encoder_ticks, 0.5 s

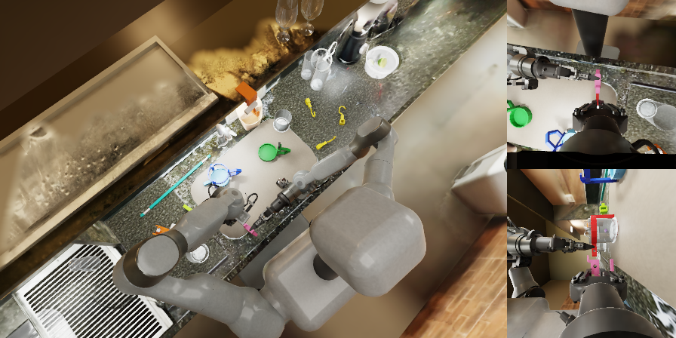R joints -6 35 -87 106 124 -14 -43, 219 75 71, -7 100 1, -2 1 -100, 26. L joints -68 -70 114 -124 -20 -1 42, 289 97 79, -9 -2 -100, -25 97 0, 8. Camera 132 133 1272, 23 -18 -96, -62 -79 0
1982,2445,1063,3254,3464,1887,1557,26,1275,1254,3346,634,1819,2033,2528,8

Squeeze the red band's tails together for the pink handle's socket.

1988,2456,1069,3239,3472,1876,1555,0,1275,1254,3346,634,1819,2033,2528,0
